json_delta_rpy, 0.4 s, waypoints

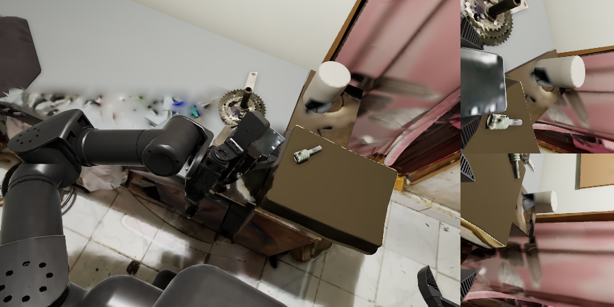R 368 -438 212, 88 39 -28, 40 -92 -1, 94. L 492 32 184, 76 -33 -56, -41 -91 -2, 76. Camera 133 39 826, 40 9 -91, 39 -92 9

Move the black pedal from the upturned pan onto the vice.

{"left": {"position": {"x": 34.9, "y": 90.9, "z": -26.2}, "rotation": {"roll": 4.1, "pitch": 10.7, "yaw": -0.1}, "grip": 0.36}}
